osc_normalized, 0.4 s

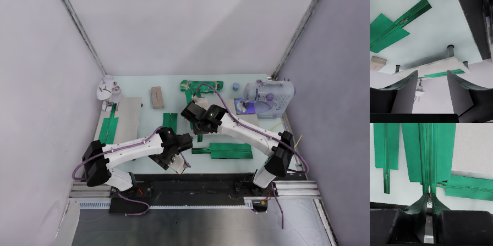R 234 -34 198, 54 6 -84, 12 -99 1, 8. L 146 166 149, 18 24 -95, -82 57 -1, 54. Camera -183 19 958, 51 2 -86, 0 -100 -2

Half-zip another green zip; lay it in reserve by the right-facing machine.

[0.001, -0.005, 0.000, 0.001, 0.000, -0.001, 0.98, 0.013, -0.310, -0.006, 0.147, -0.160, -0.396, -0.24]
